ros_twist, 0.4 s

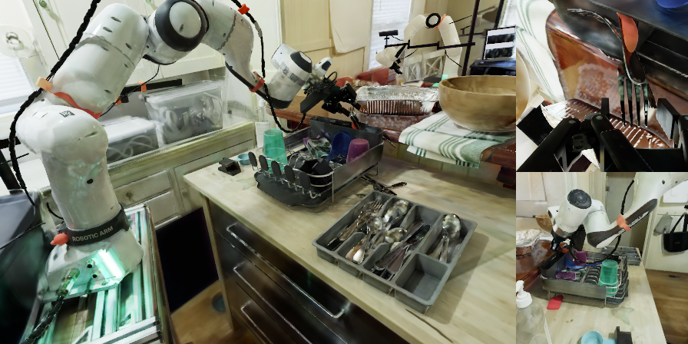R 857 172 210, 70 -31 -65, -20 79 -59, 46. Camera 172 -647 495, 30 84 -44, 92 -38 -10

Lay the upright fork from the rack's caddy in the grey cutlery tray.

twist: {linear: {x: 0.000, y: 0.000, z: 0.000}, angular: {x: 0.00, y: 0.00, z: 0.00}}
gripper: {position: 0.046}
